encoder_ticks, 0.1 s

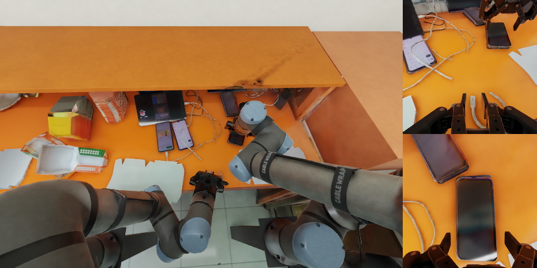R joints -51 -95 -135 -31 74 60, 463 -240 51, 29 -12 -95, -38 -93 0, 87. L joints -148 -114 -142 26 119 -30, 261 -73 57, 71 -22 -67, -30 -95 0, 28. Camera 71 -7 759, 48 -5 -87, -6 -100 3
1468,964,515,1694,2894,2726,87,365,747,434,2348,3397,1708,28

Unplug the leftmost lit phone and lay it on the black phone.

1482,975,503,1702,2877,2737,88,365,747,434,2348,3397,1708,28
